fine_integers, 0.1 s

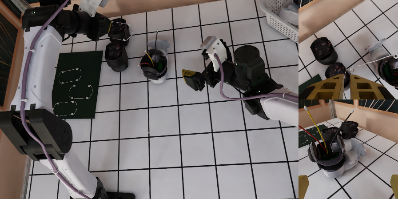R 407 29 144, 53 81 -24, 83 -55 -6, 93. L 485 283 235, 54 -30 -79, -51 -86 -2, 4. Camera -10 -20 877, 36 22 -91, 8 -98 -20
40722,2860,14429,-18581,-9430,-14039,9300,48479,28339,23537,27294,-7612,9556,383

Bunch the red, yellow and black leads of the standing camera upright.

40362,5693,14222,-17882,-10491,-13190,9300,46566,26015,23856,27403,-7499,8671,0
